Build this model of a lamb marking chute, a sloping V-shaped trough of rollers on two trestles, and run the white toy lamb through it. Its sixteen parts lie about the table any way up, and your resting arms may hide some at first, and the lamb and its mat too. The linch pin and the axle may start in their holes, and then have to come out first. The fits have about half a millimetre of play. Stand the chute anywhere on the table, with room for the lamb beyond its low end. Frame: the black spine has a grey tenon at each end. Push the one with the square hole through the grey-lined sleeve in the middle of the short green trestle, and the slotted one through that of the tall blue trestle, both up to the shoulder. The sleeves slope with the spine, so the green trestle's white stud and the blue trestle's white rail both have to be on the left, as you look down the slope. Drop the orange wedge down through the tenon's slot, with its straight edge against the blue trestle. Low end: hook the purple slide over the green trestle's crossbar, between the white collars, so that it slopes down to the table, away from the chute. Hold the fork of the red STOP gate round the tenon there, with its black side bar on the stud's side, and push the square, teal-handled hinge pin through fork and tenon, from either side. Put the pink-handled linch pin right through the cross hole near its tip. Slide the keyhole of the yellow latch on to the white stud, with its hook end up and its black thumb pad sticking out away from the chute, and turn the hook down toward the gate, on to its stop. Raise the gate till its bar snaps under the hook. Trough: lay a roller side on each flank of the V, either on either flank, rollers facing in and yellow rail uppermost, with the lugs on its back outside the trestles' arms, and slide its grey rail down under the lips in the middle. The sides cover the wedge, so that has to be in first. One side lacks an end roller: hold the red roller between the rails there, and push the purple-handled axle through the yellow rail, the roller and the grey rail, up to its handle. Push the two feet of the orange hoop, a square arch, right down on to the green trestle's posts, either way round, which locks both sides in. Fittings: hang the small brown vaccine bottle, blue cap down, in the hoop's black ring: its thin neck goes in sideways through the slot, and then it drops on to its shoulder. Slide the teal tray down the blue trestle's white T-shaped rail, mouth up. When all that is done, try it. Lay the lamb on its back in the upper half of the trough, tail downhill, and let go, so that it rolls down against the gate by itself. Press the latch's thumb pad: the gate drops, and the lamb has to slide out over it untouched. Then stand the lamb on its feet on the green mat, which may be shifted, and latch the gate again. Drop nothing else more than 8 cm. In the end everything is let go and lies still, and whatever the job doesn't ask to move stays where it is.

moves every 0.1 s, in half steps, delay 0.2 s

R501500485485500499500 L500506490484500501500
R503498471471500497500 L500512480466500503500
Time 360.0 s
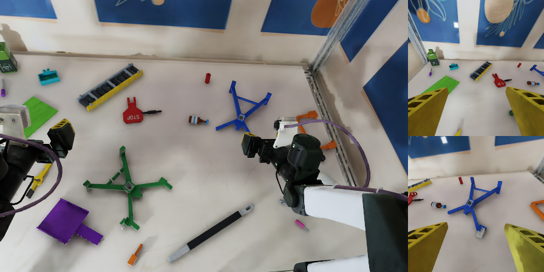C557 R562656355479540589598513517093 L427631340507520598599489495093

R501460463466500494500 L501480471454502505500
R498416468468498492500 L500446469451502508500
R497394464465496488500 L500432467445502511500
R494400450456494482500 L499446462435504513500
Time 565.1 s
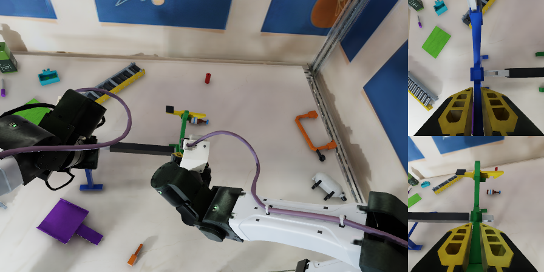C557 R505647329486548587598518506010 L447639326486586550599514505010

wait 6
L502498502
L504498499500500502491
L504498499
L504496501
L502498502
L502498502
hold
L499498504
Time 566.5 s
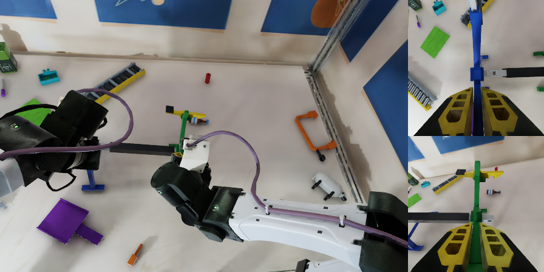C557 R505647329486548587598518506010 L448639325486586550599513505010

L497498505
L497496505
L497494505
L499494504
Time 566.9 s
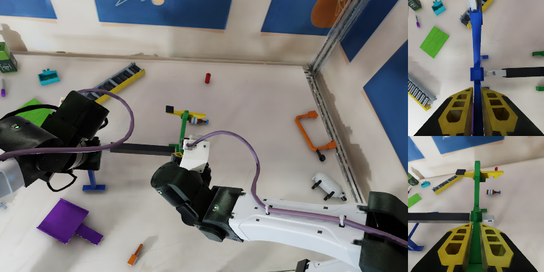C557 R505647329486548587598518506010 L449639325487586550599513505010

L498502502
L498508500
L494514501497498505491
L492516502497498505491
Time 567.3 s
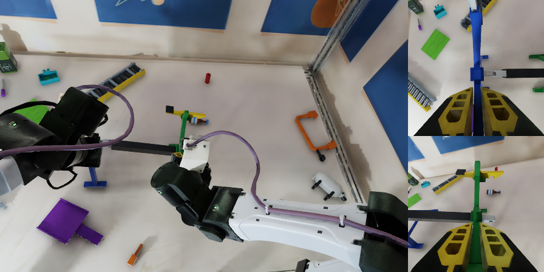C557 R505647329486548587598518506010 L449637326487585551599512505010

L492514502497498505491
L492514502495498505491
L493512497495498505491
L495510493495498505491
L497508493
L496508491
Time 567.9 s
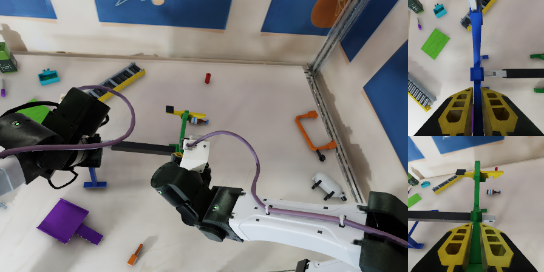C557 R505647329486548587598518506010 L449638326486585551599513505010

L497508494
L496508499498500502491
L494506503
L495506507
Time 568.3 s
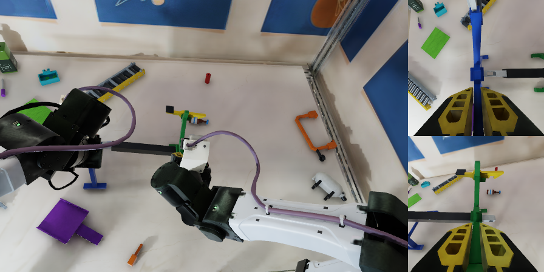C557 R505647329486548587598518506010 L449638326486585550599513506010

L495506507
L495504507
L499504504
L502506502
L504506501
L502508502
L504508501
L507508503
L509508502
L509510502
L505508503
L503506504
L501506504
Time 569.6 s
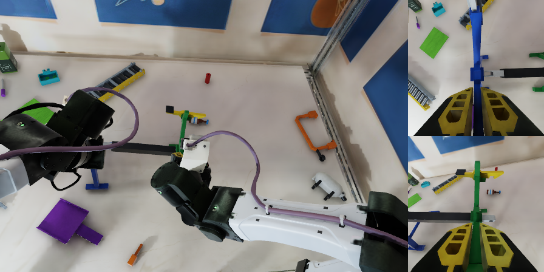C557 R505647329486548587598518506010 L451638325486585550599513505010

L501506504
L498506502
L498506502
hold
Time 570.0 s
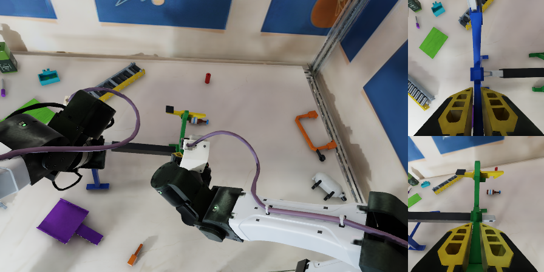C557 R505647329486548587598518506010 L451639326486586550599513505010

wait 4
L498496500500502500491
L498494500497504496491
L496492501
L496490501
L504496497
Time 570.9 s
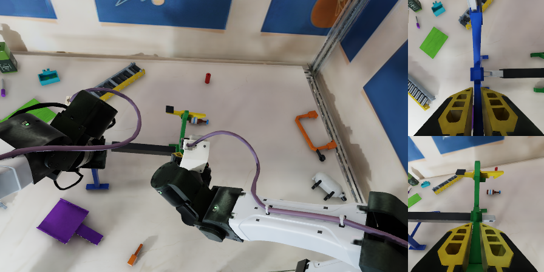C557 R505647329486548587598518506010 L451639326486585550599514505010

L511500494496502499491
L517504493
L521504494
L525504493
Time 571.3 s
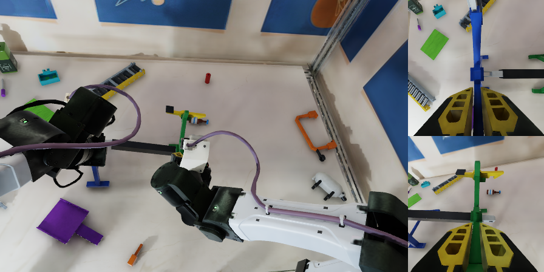C557 R505647329486548587598518506010 L451638327485585550599514506010

L525504493
L527502495
L530502496
L532502496497502496491
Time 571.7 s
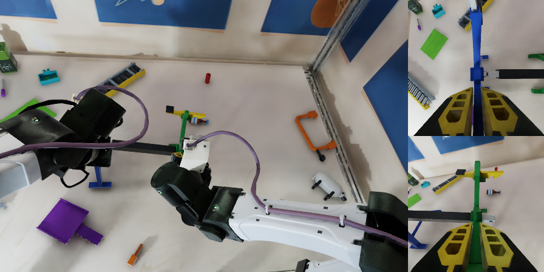C557 R505647329486548587598518506010 L454638327483585550599516506010

L534502496497502494491
L529502494497504494491
L528502497497504493491
L530502496497504493491
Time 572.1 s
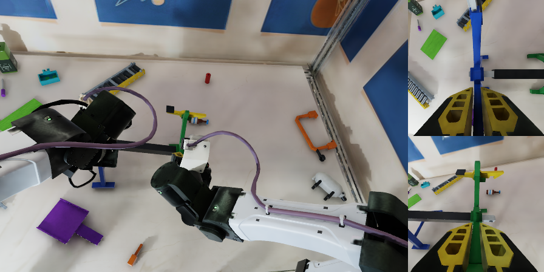C557 R505647329486548587598518505010 L456638327482585550598517506010

L528502497497504493491
L526504495497502494491
L520504496499500496491
L520506496498500498491
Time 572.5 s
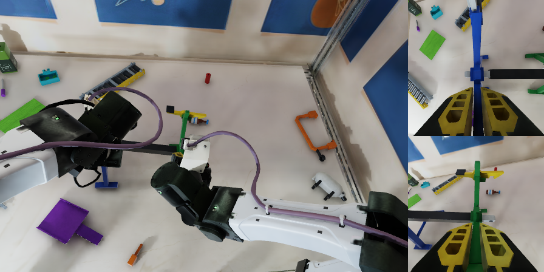C557 R505647329486548587598518505010 L458639327482585550598518506010

L520506496
L512504498
L506504497
L503502495
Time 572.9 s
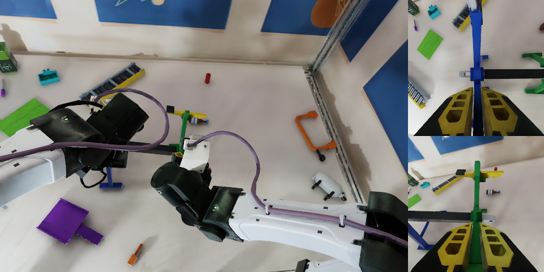C557 R505647329486548587598518505010 L461639327482585549598517506010

L503502495
L503502495
L503502495
L501502496
L501502496
L501502496
L502502498
L502502498
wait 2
L502502500
L503502504502500500491
L503504504
L502506502
L502506502
L502506502
L502506502
L502506502
L502506502
L502506502
L502506502
L502506502
L503502504
